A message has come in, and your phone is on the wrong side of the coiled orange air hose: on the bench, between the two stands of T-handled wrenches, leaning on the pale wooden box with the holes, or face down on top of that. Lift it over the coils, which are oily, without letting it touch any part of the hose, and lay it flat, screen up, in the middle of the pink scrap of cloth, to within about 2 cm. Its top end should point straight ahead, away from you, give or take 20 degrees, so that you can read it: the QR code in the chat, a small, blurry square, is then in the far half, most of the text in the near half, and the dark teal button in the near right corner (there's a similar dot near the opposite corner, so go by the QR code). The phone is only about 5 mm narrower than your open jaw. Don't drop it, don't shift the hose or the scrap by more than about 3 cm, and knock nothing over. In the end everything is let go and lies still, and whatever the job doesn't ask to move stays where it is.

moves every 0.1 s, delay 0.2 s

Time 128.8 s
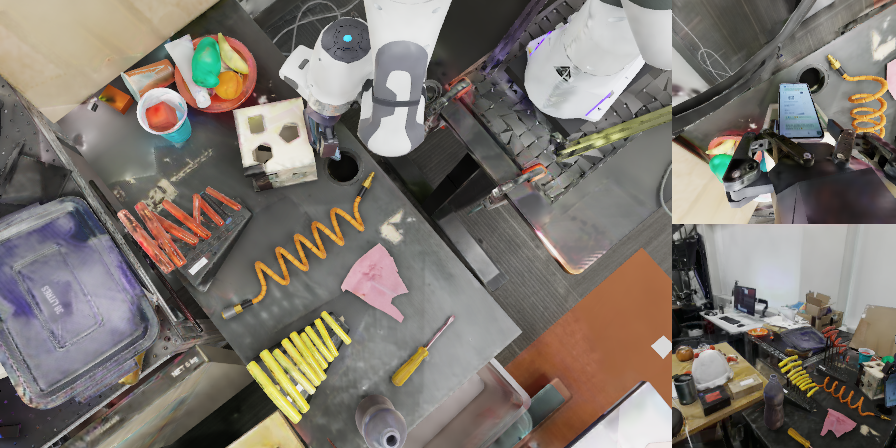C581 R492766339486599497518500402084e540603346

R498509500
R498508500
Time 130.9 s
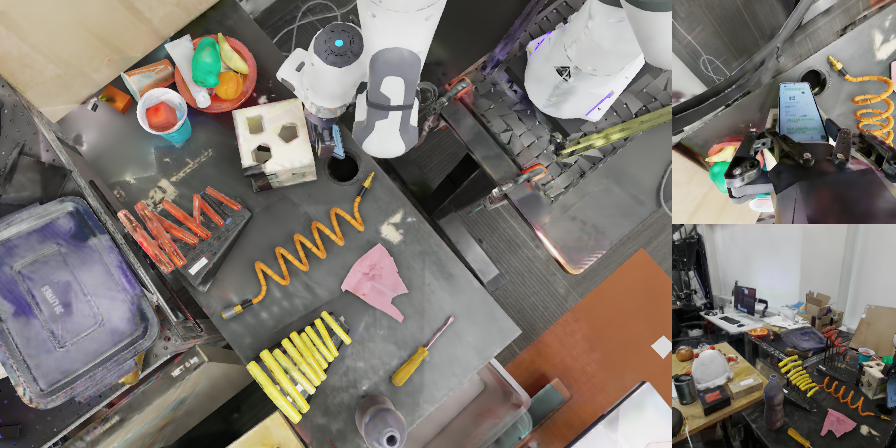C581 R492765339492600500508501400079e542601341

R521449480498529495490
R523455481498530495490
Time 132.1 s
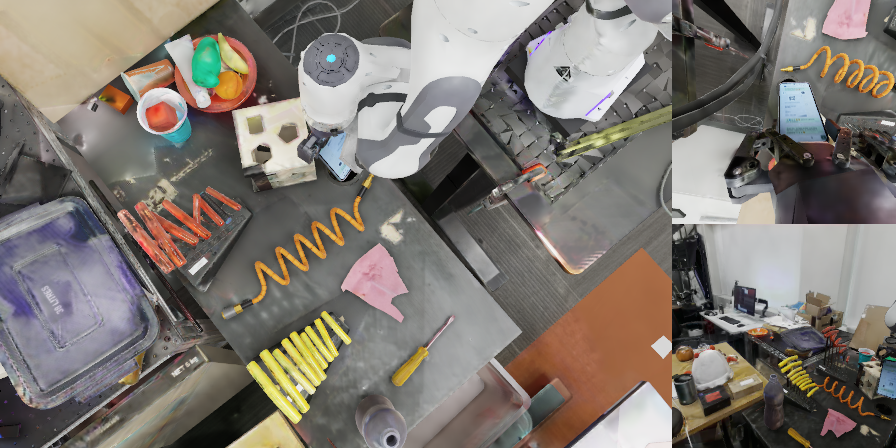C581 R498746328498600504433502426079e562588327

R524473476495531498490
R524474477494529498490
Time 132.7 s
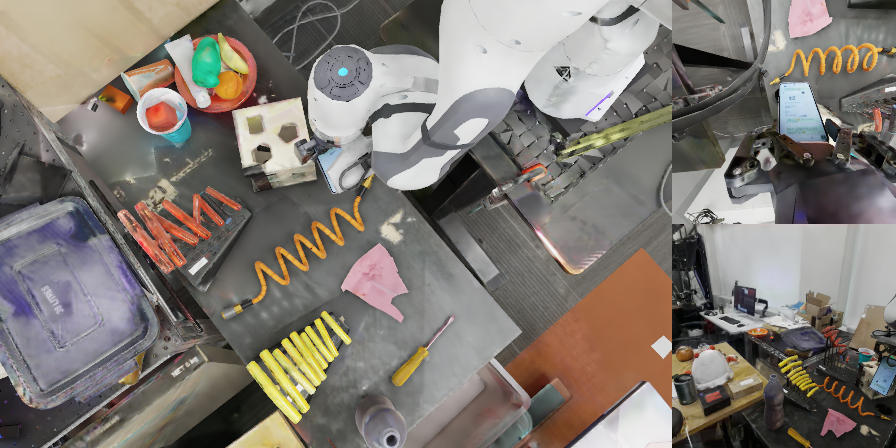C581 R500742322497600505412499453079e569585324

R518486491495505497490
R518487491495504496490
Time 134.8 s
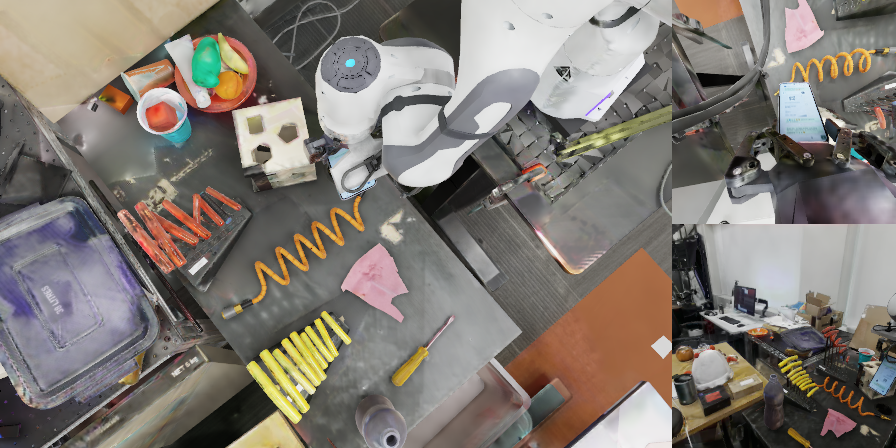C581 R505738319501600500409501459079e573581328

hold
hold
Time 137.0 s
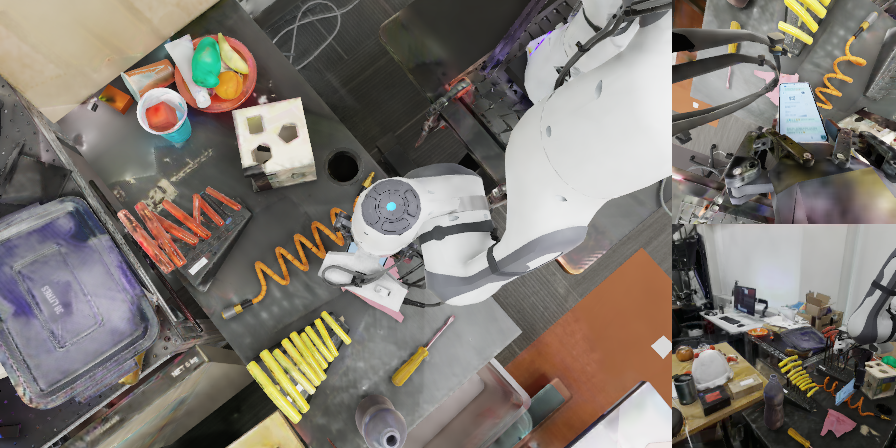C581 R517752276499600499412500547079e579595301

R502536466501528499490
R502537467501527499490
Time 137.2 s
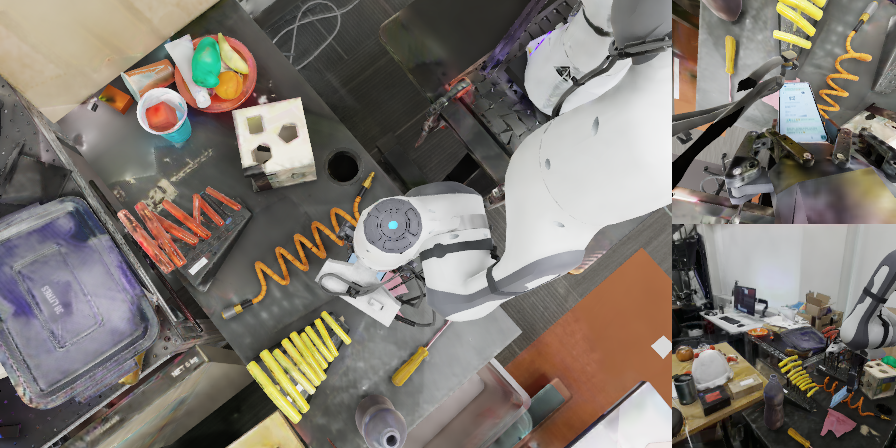C581 R518756271499600499419500558079e579599297

R502538472501523499490
R502538476501520499490
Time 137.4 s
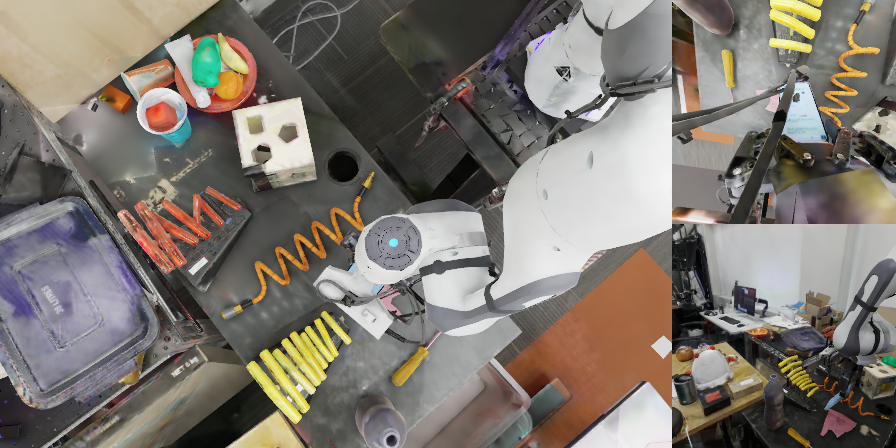C581 R519763266499600499429500570079e579605291

R506532489501514499490
R511525499501509499490e504521485
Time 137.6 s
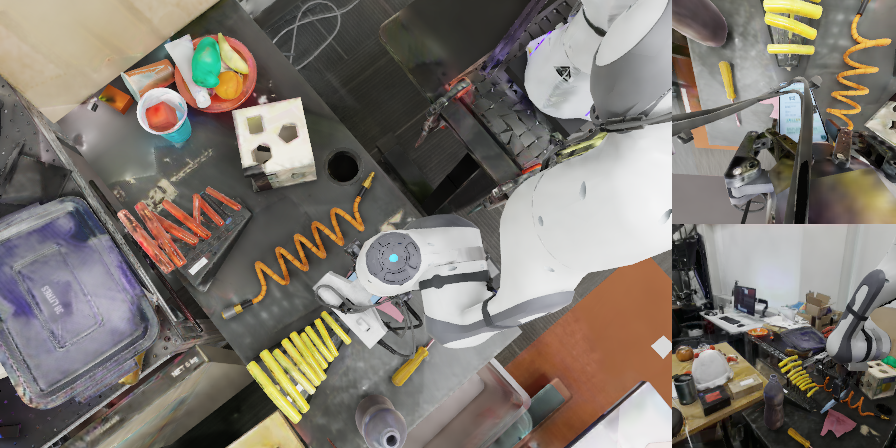C581 R520767263500600499433500575079e579609289

R516524509501506500490e502515490
R519525515501503501490
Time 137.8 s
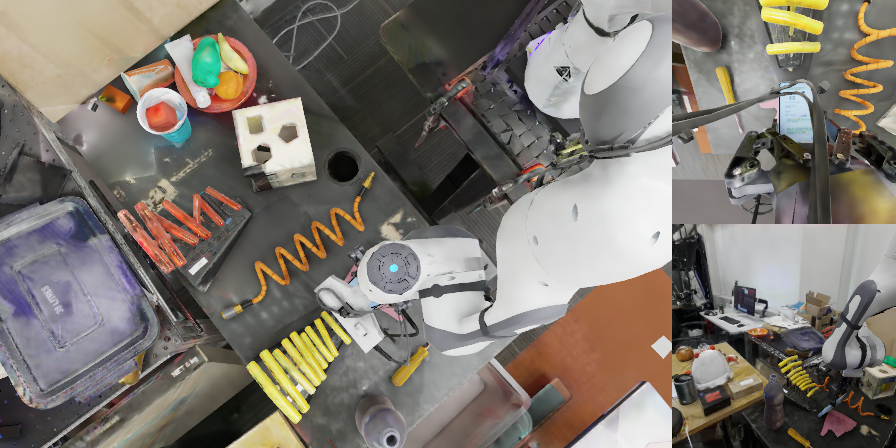C581 R522772263501600499438501579079e579612286

R522534519
R524541522
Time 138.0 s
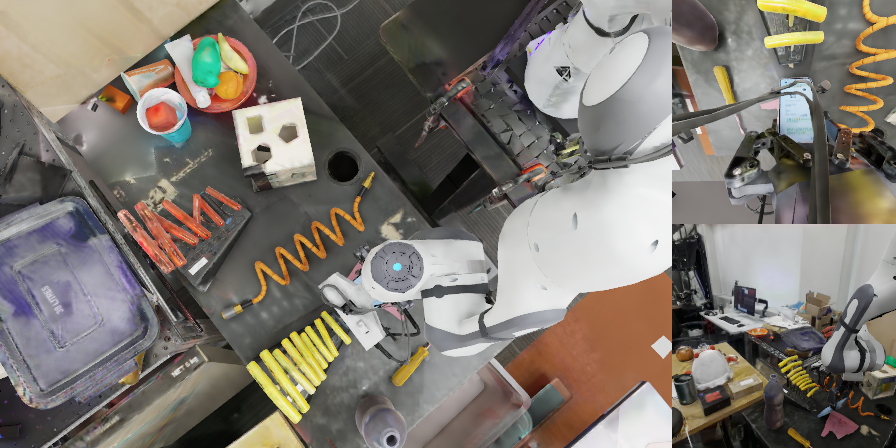C581 R524773263500600499440501580079e579613285

R520545520
R515546517
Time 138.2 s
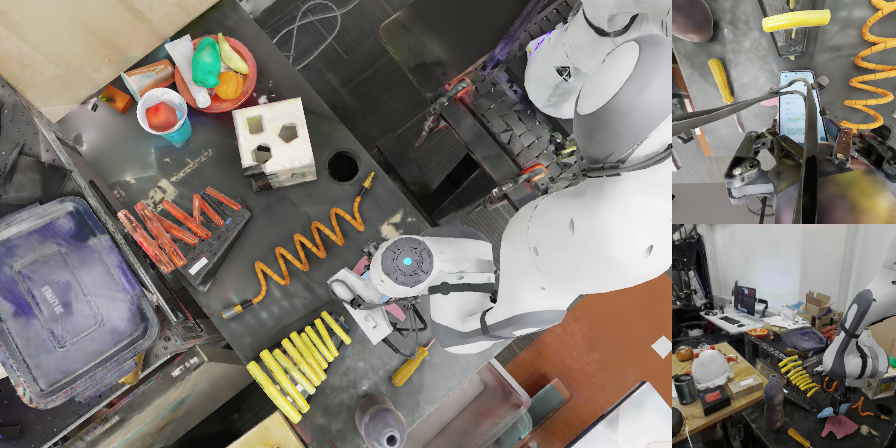C581 R528778266500600499440501580079e578616285

R508542511
R504538507
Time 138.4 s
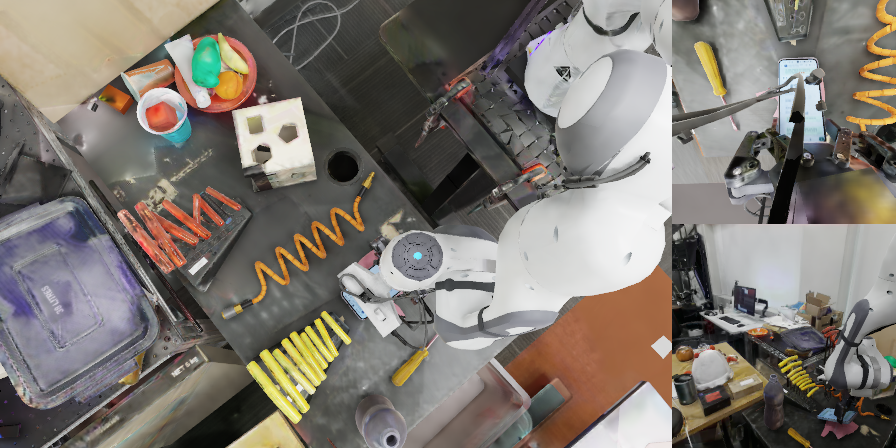C581 R532785270500600500439500579079e575621283

R499532504
R497527503
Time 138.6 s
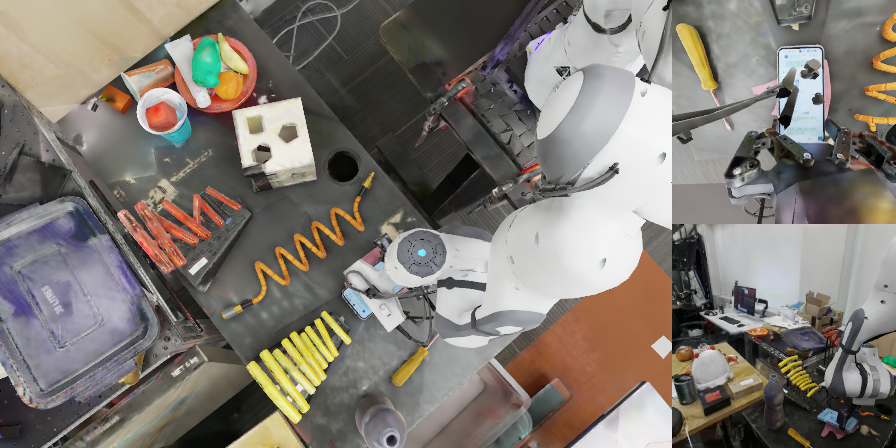C581 R534789271501600500439500579079e573624283

R496520502
R495515501
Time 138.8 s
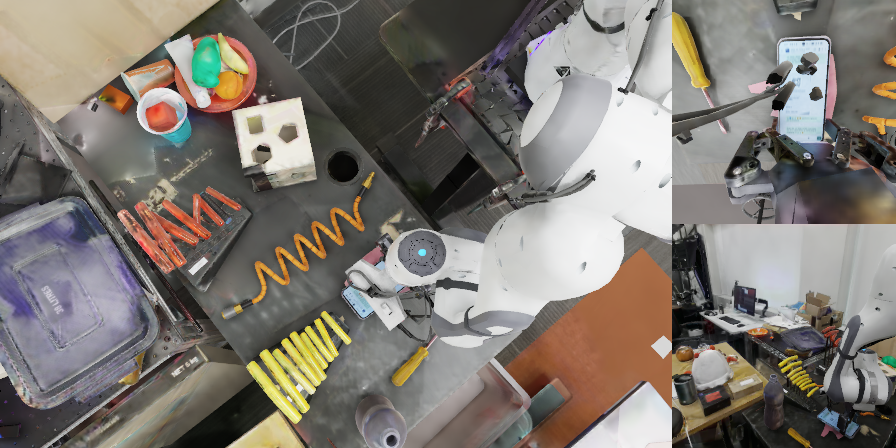C581 R534793271501600500439500579079e571627283

R495510501
R495506501
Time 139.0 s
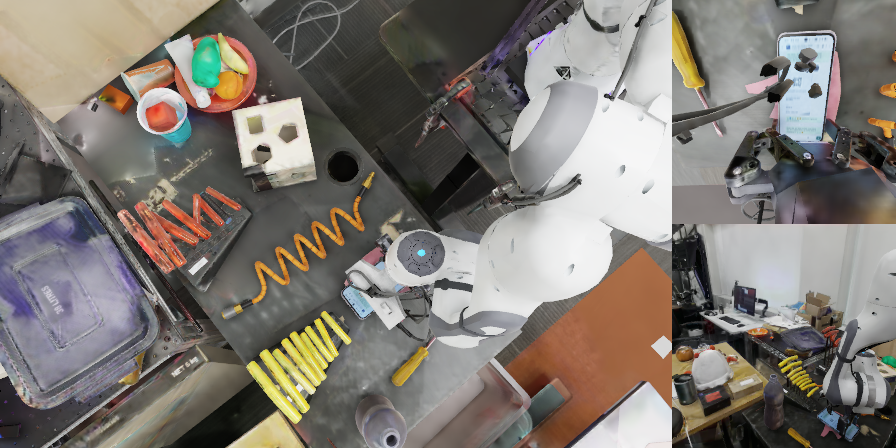C581 R534795271501600500439500579079e570629282

R495506501500500501514
R495506501500500501507
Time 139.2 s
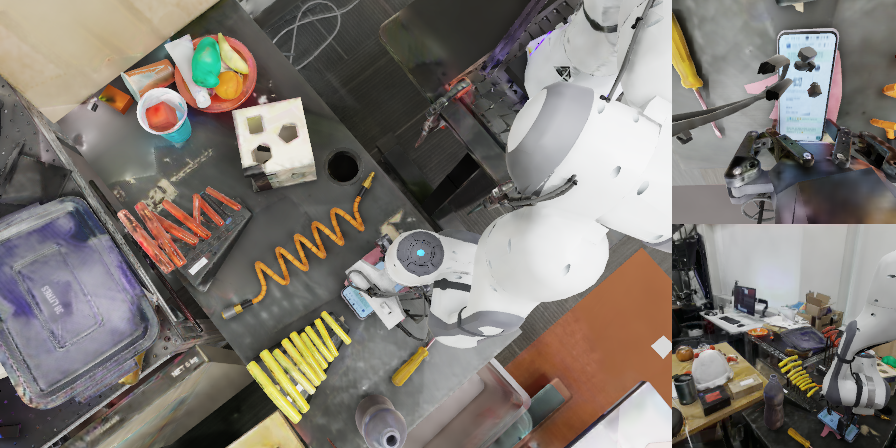C581 R534796271501600500439500579078e569629282

R495506501500500501507
R496505501
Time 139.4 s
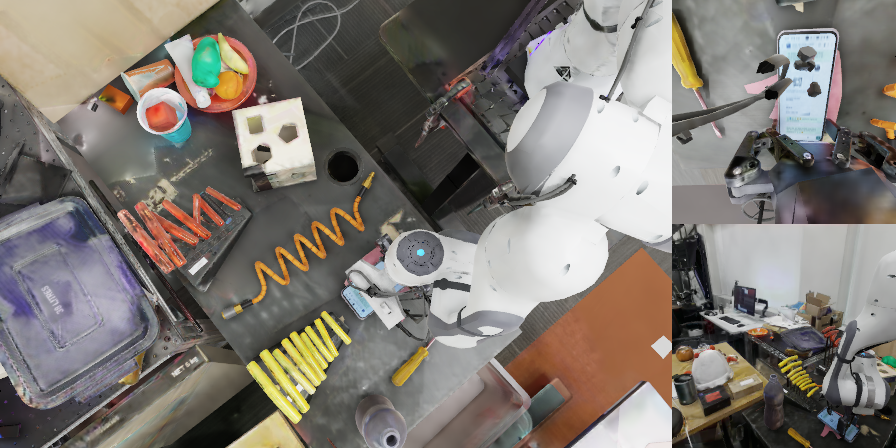C581 R534796271501600500439500579085e569630282

R498502501
hold
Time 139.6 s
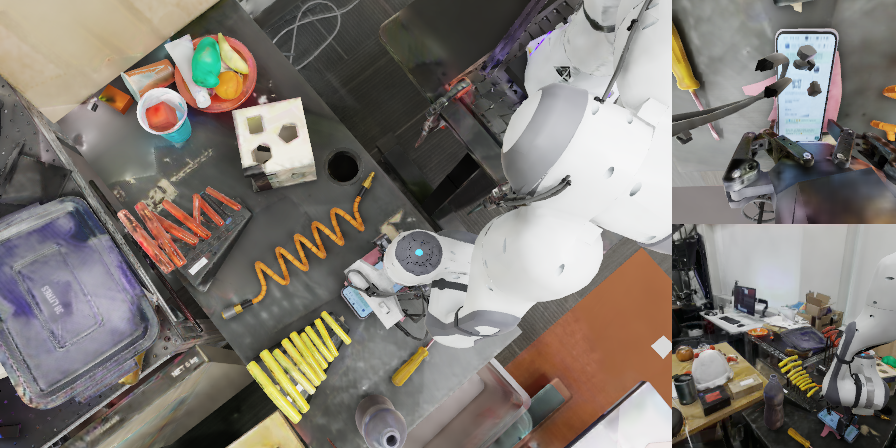C581 R533797271500600500439500580084e568631282

R500497499
R500496499
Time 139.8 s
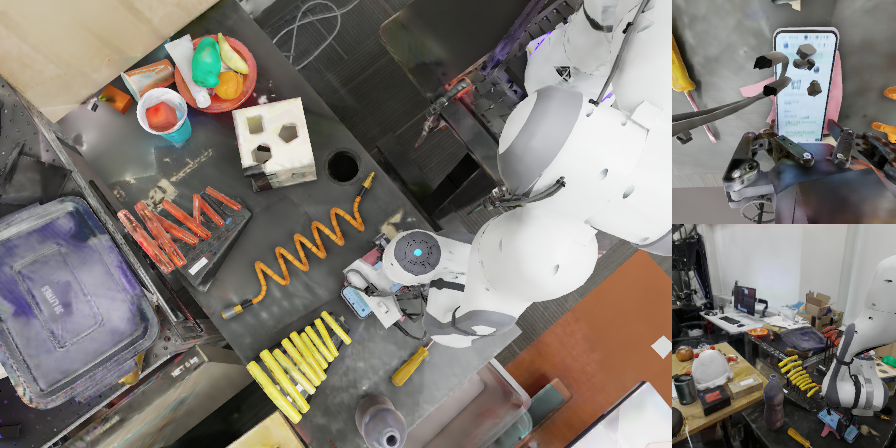C581 R533798271500600500439500579084e568632282

R501496499
R501496500
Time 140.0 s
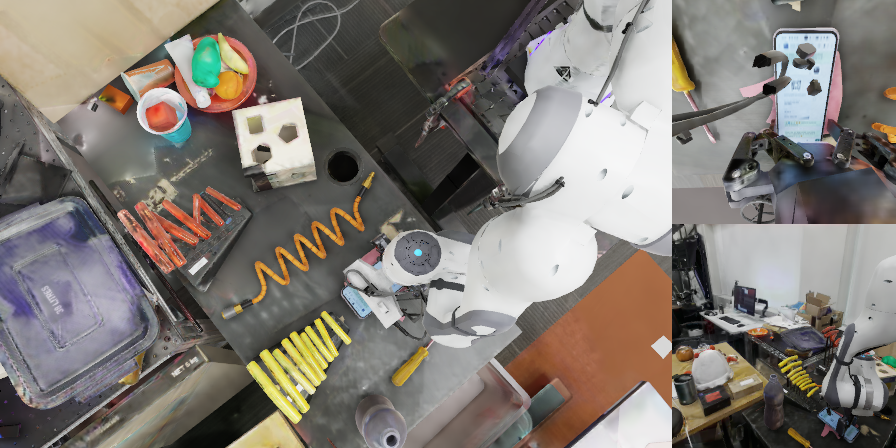C581 R532797271500600500439500579084e568631282

R501485500
R501473500
R502456500
R503441502
R506432503
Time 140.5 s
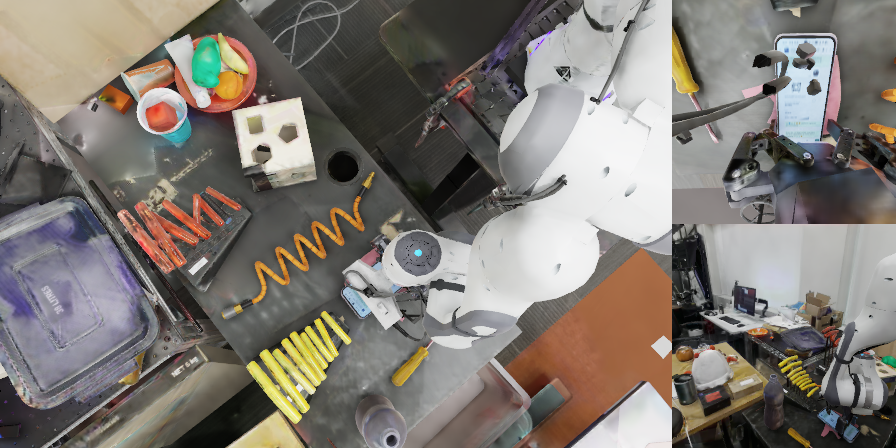C581 R531795270498600500439499579084e569629283

R510428504501501497500
R513445506501502496500
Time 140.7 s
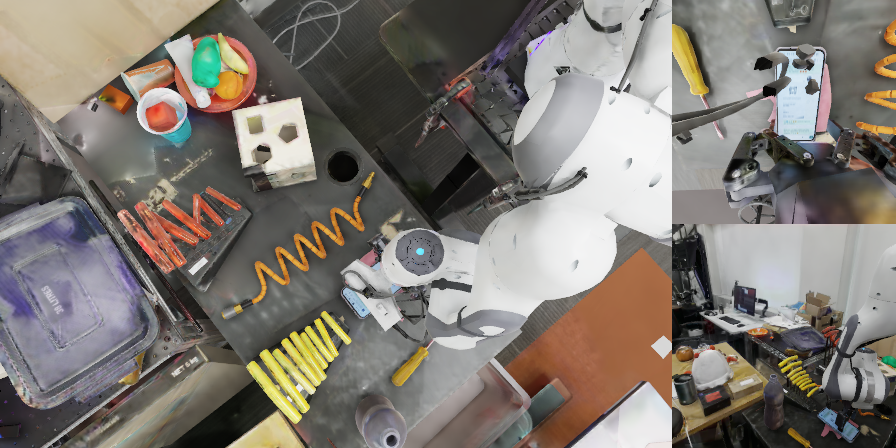C581 R530787270497600499438499579084e572623284

R515464509501502496500
R514481510502502496500
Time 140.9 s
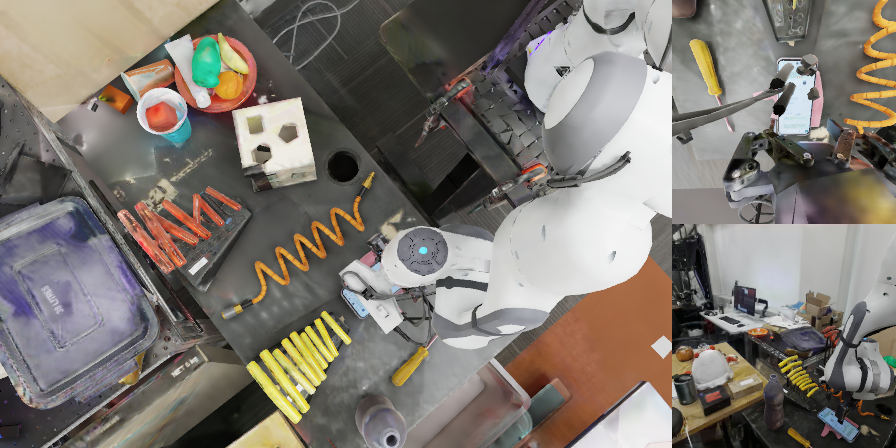C581 R530777268497600498438499578084e577614286

R511492511503502496500
R509496509503502497500
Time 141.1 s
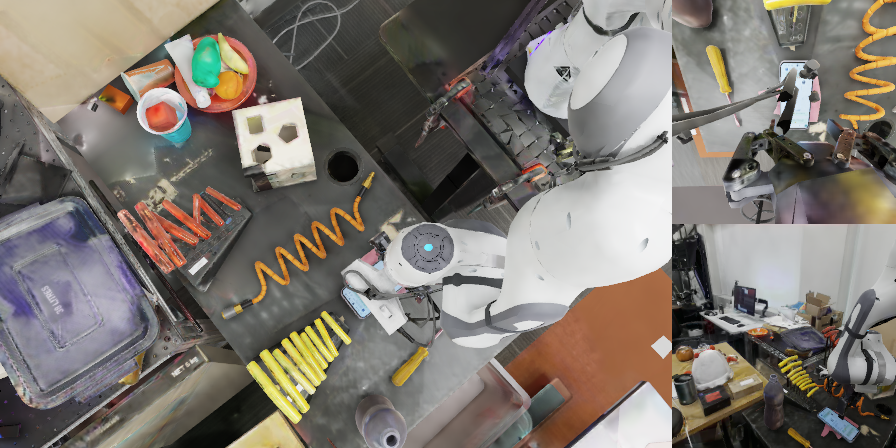C581 R531774269497600498438500578084e578612287

R508497507502502497500
R506496504501502498500
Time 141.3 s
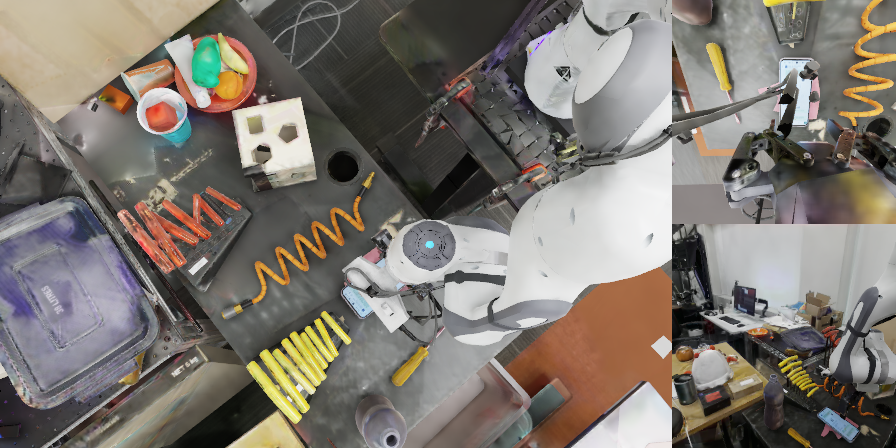C581 R532774270498600499438500579084e579611287

R504496501
R502496500
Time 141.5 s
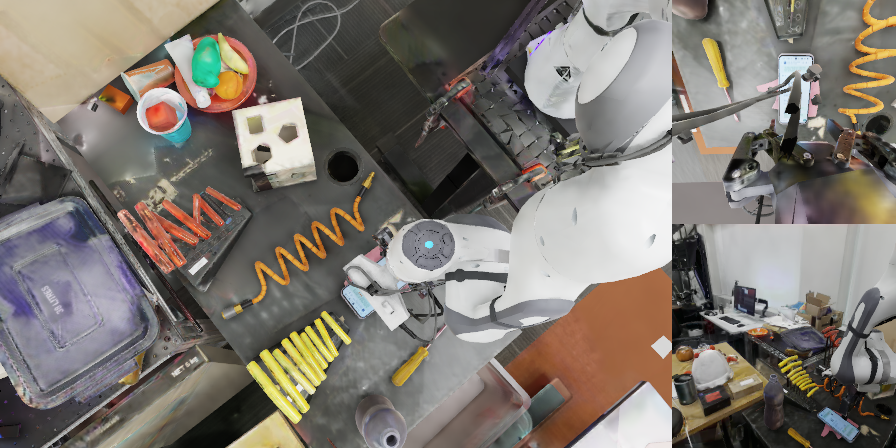C581 R533774271499600500439500579084e579611287

R500497499
hold
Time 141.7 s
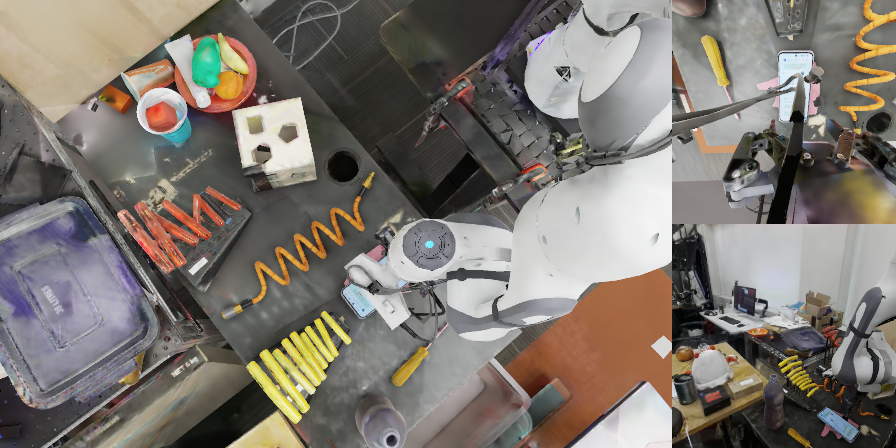C581 R533773271500600500439500580084e579610288

hold
hold
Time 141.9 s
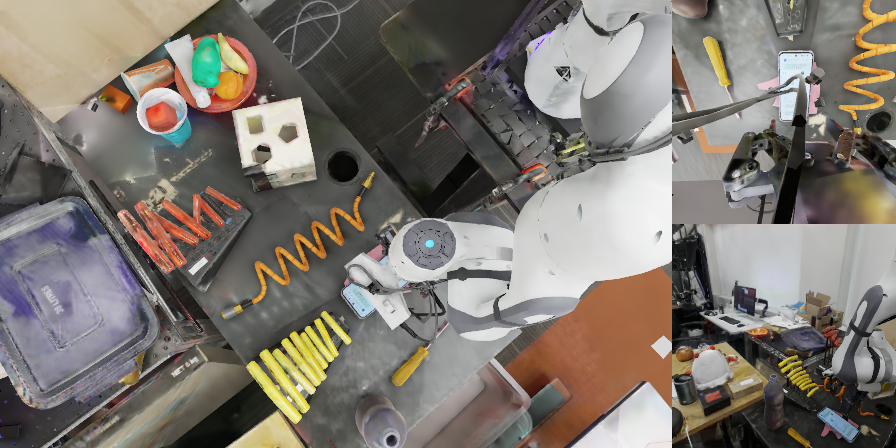C581 R533773271500600500440500580084e580610288

hold
hold
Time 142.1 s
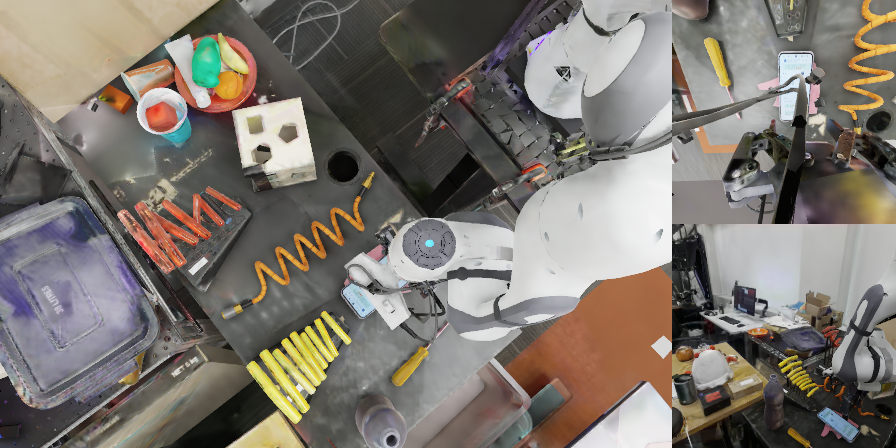C581 R533773271500600500440500580084e579610288

R496515497
R492528494500498500500
R489541491
R485552489
R485554490
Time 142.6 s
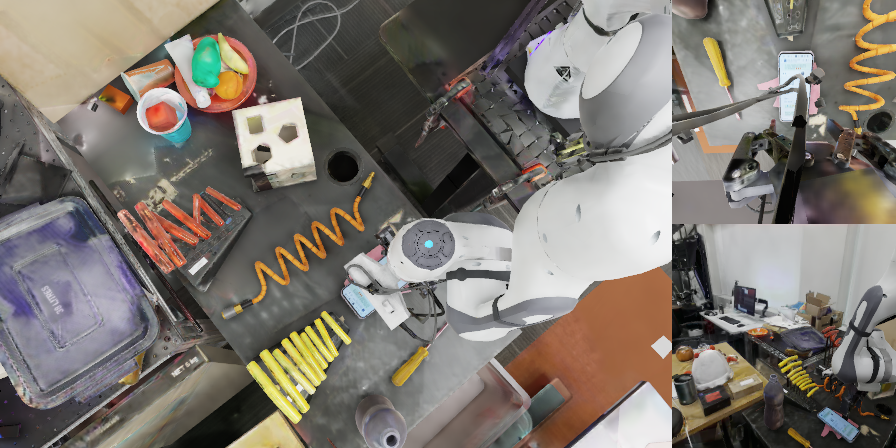C581 R532776270501600500440500580084e578613286

R485552491
R489545492
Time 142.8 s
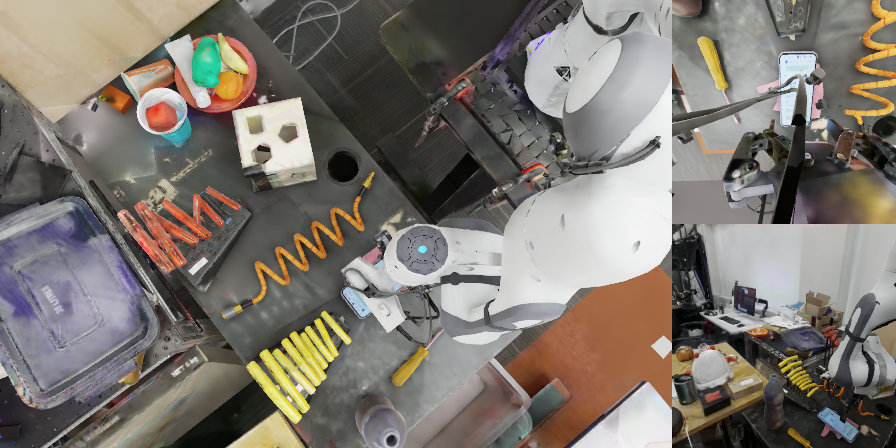C581 R531782269502600501439500580084e575618285

R491538493
R493532494
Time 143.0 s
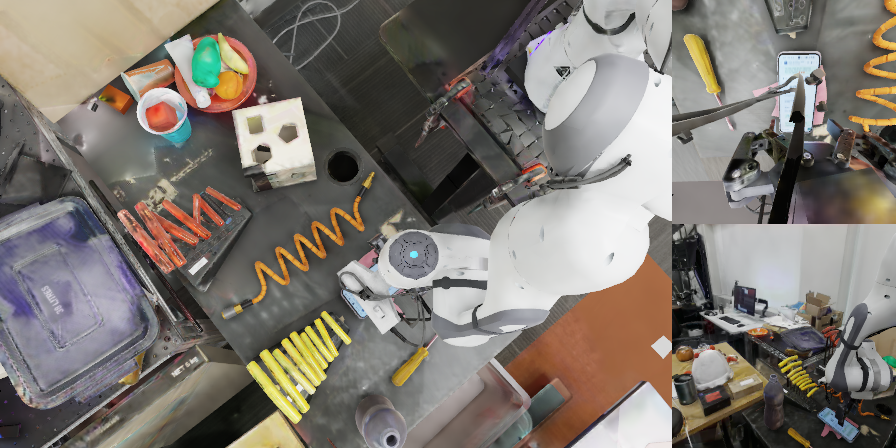C581 R530786269502600501439500579084e574622283

R494528495
R494524496
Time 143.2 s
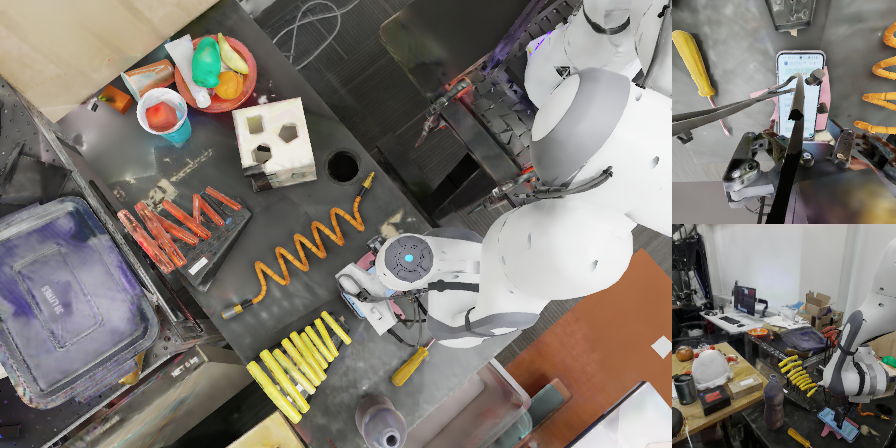C581 R530790269502600501439500579084e573625282

R495521496
R495518497
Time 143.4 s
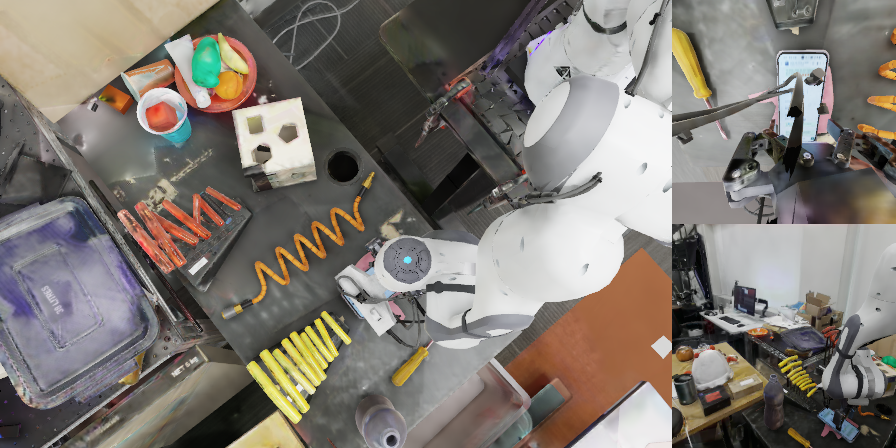C581 R530793268502600501439500579084e572628282

R496515497
R496514498
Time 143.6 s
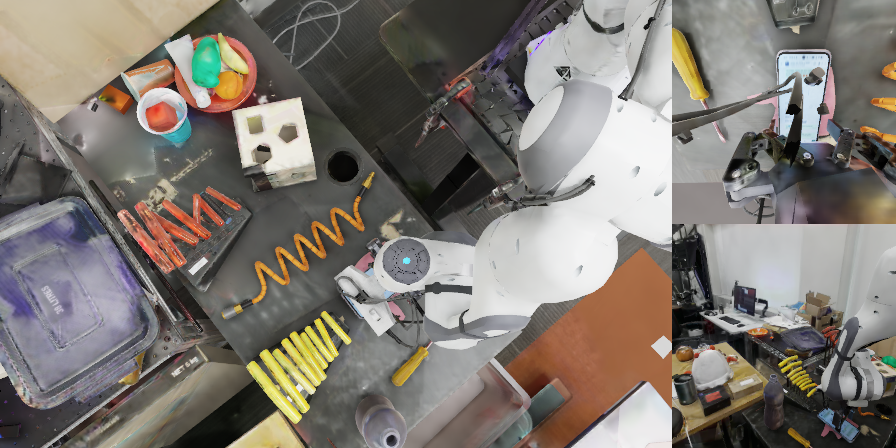C581 R530794268502600501439500579084e571628282

R496512498
R496512498
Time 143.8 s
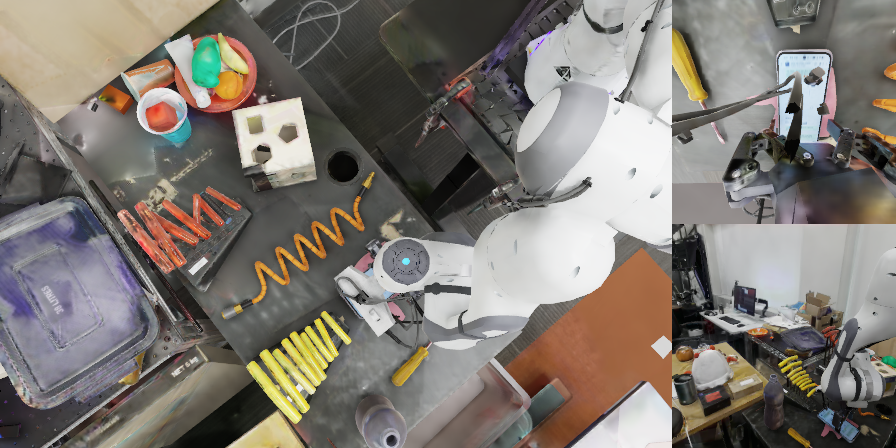C581 R530794268502600501439500579084e571629282

R496511498
R496511498499500502477
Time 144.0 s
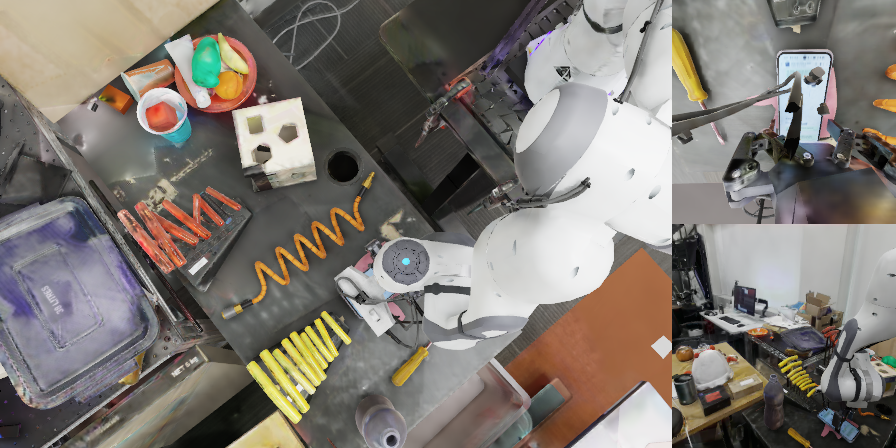C581 R530794268502600501439500579084e571629282

R497510499499499502477
R498508500500499501480
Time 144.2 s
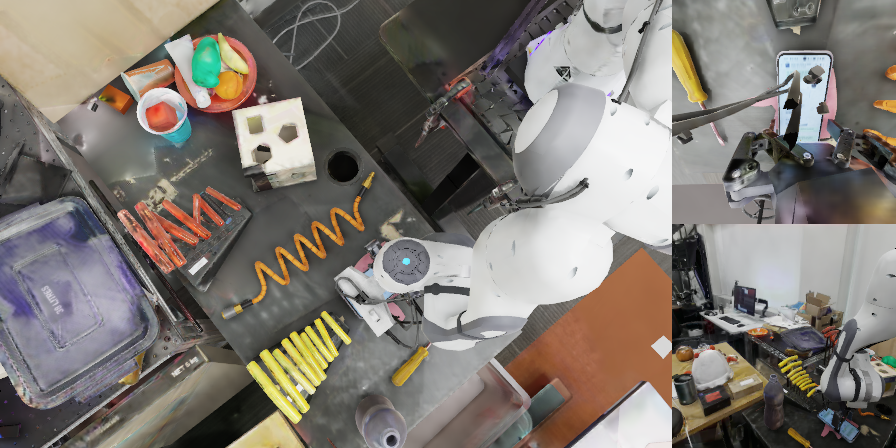C581 R529795268501600500439500579080e571630282

R498507500500499501483
R498507500500499501483
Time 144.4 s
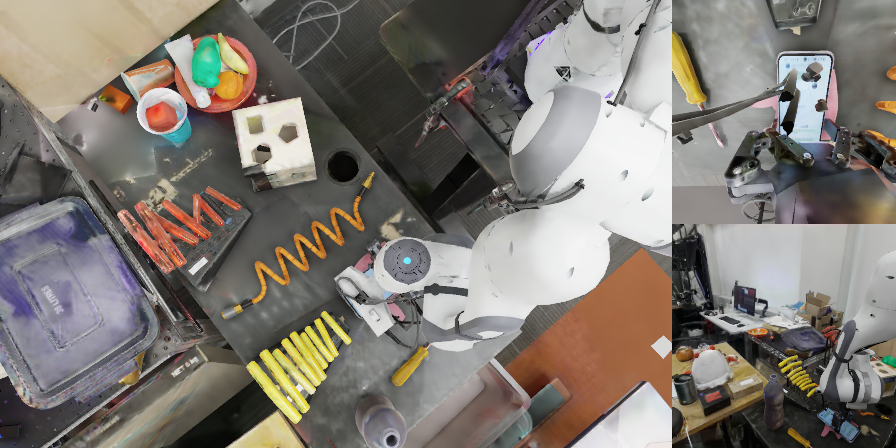C581 R529795268501600500439501579078e570630282

R498507500500499501483
R498507500
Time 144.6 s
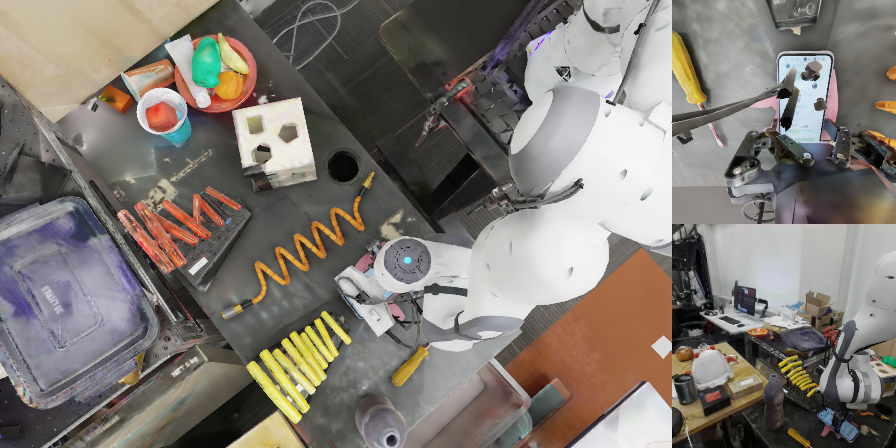C581 R529795268501600500439501579078e570630282

R498507500
R498507500
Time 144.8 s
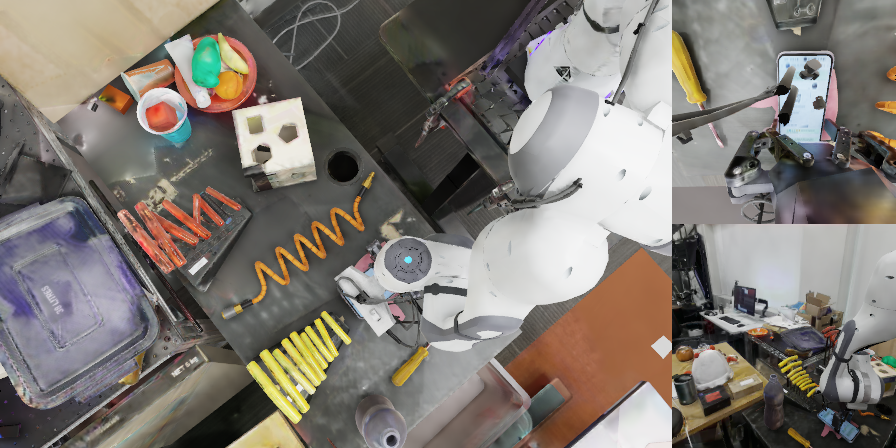C581 R529795268500600500439501579078e570630282

R498507500
R498503500
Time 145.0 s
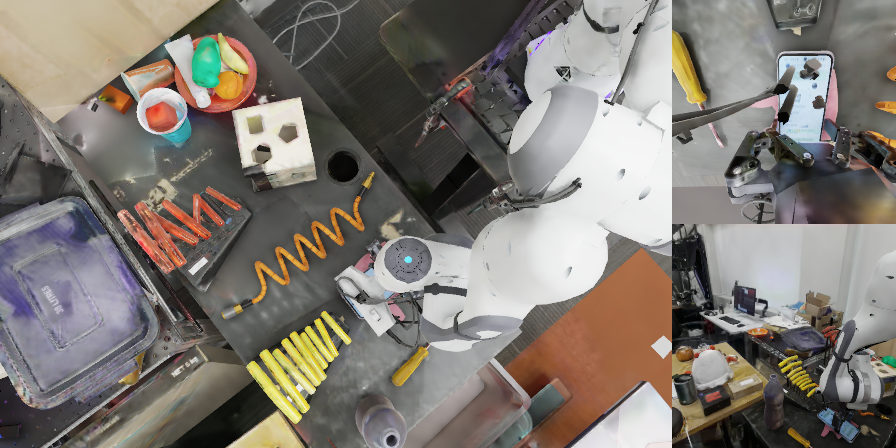C581 R529795268500600500439501579078e570630282

R498499500
R499497501
R499494501
R501493503
R503493505
R504495507
R506498508
R506500508
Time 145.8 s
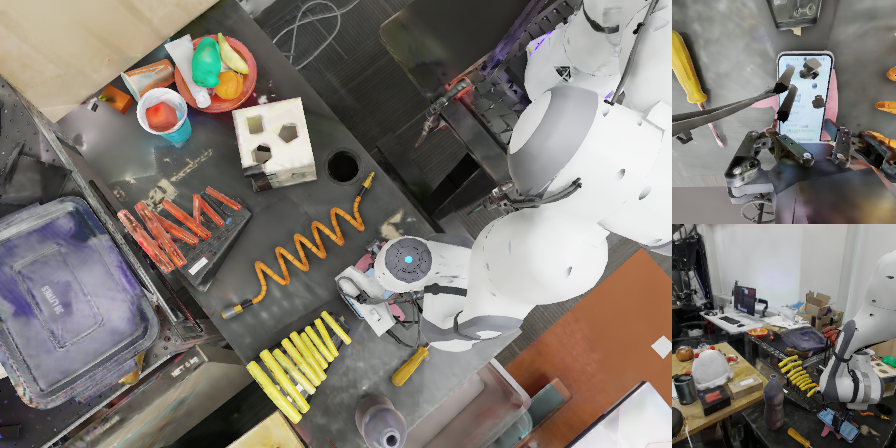C581 R529795268500600499439500579078e570630282

R506503508
R506505508
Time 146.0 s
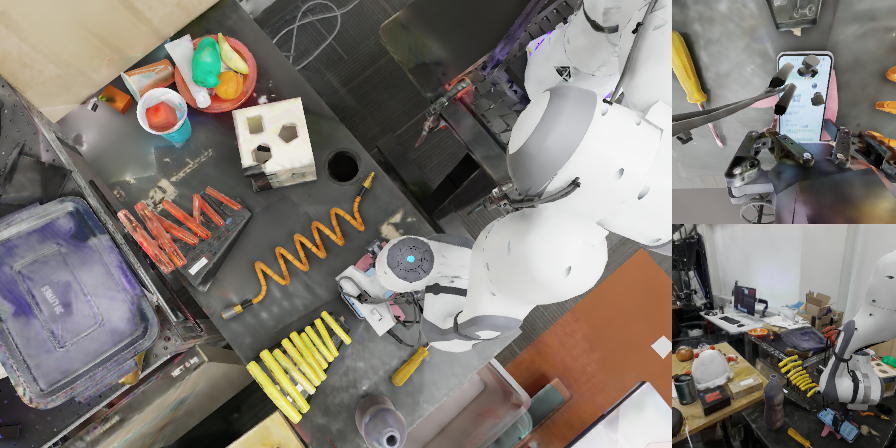C581 R529795268499600499439500579078e570630282

R506506508
R506506508
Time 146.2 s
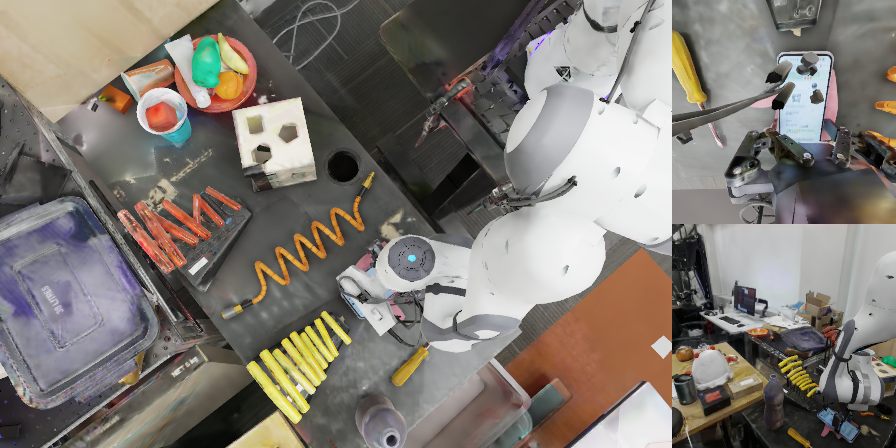C581 R529795268499600499439500579078e569630282

R506506508
R506506508502500498514
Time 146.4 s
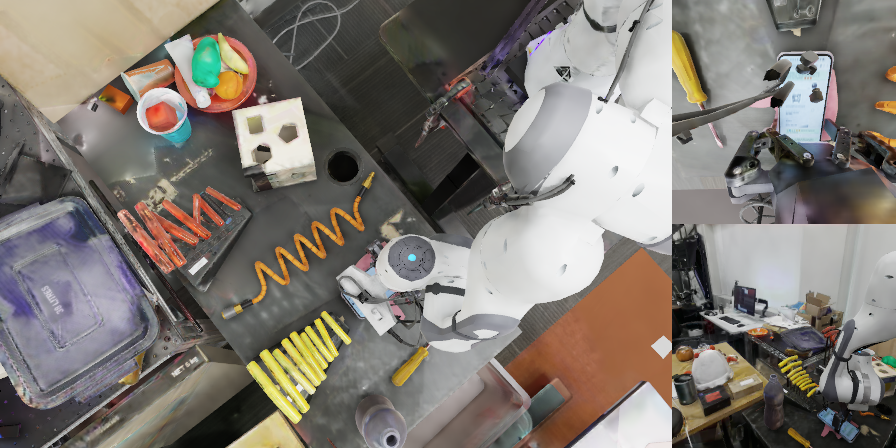C581 R529795268499600499439500579078e569630282

R506506508502500498507
R506506508502500498507
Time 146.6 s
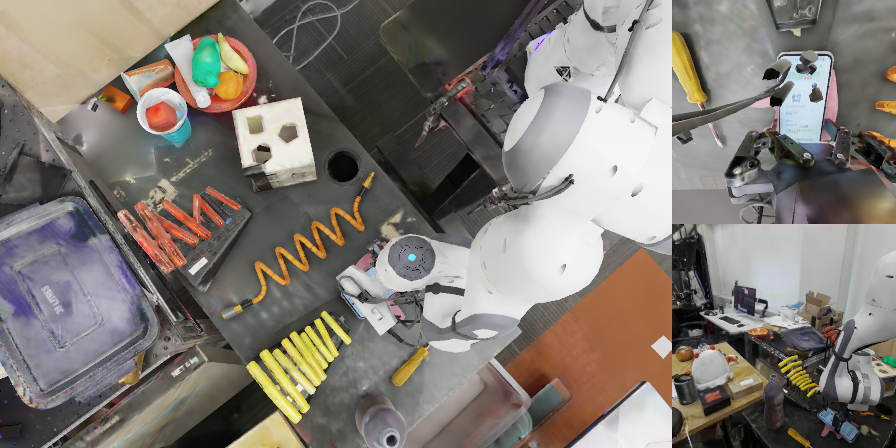C581 R529795268499600499439500579081e569631282

R505505506
R503500502
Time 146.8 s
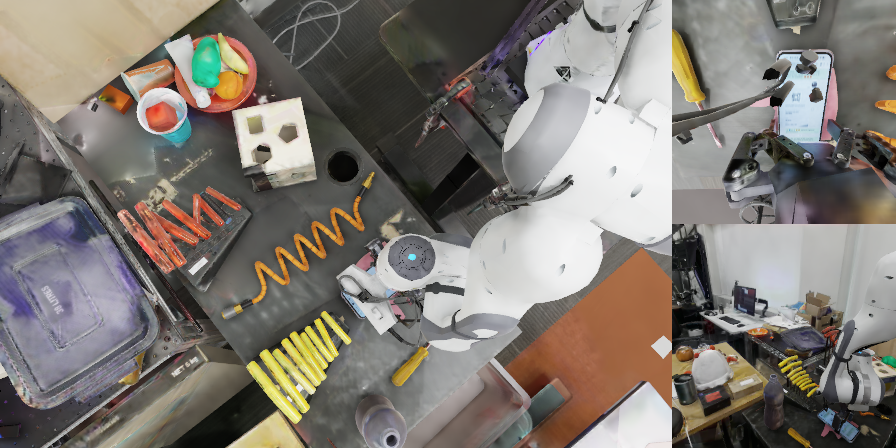C581 R530797269499600500439500579085e569631282

R501497498
R500495496
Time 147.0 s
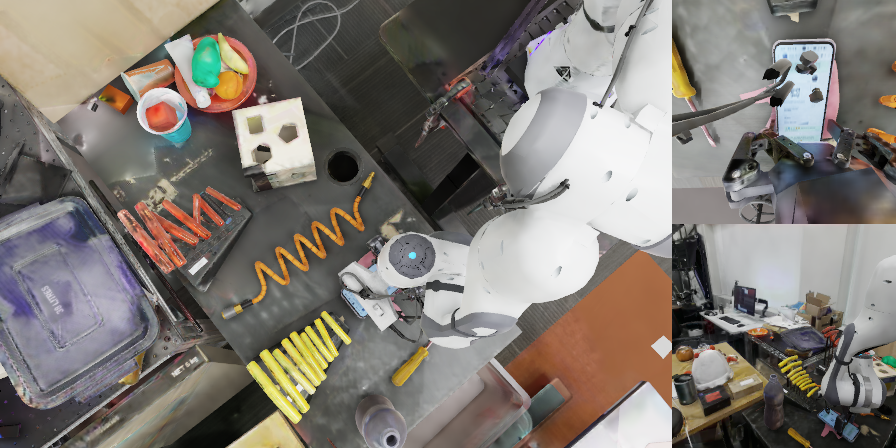C581 R531798271500600501439499579085e569632282

R500495497
R500495498
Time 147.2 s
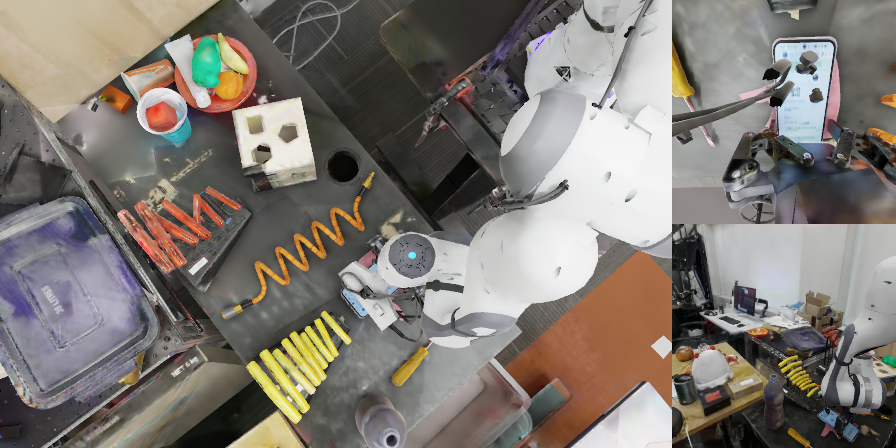C581 R531798270500600500439500579085e569632282

R500495500
R500484500
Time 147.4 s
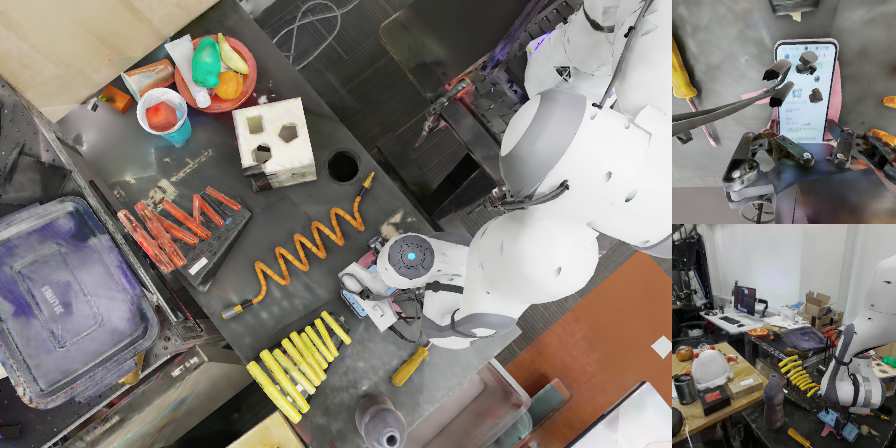C581 R531798270500600500438500579085e569632282

R501473501
R502456502
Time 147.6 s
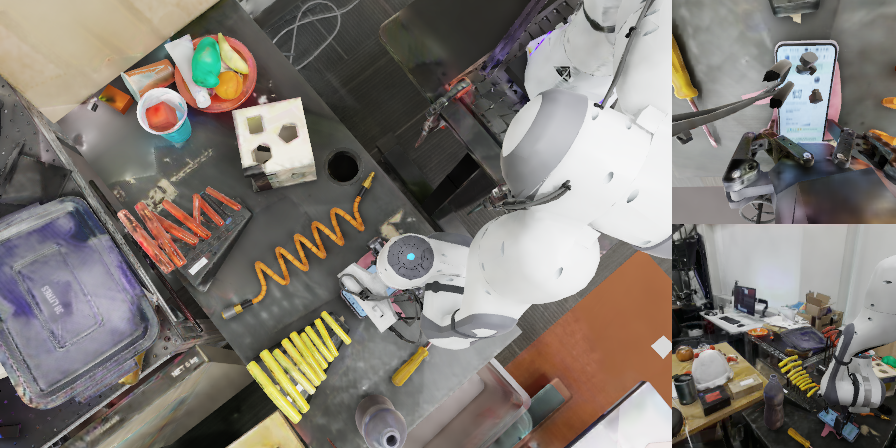C581 R530797269500600500438500579085e569632282

R504443503
R506435504
